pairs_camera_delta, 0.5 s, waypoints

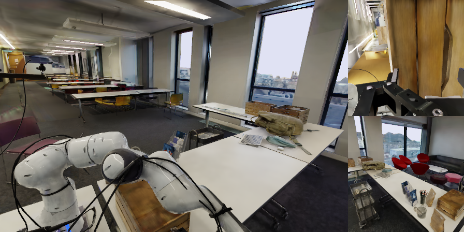R -4 476 655, -60 -4 80, 5 99 9, 87. Camera 717, 3 -97 -26

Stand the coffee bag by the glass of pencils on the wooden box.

position x=+16 y=-163 z=-13 rotation rx=-24.9 ry=+5.1 rz=-20.3 grip=+1
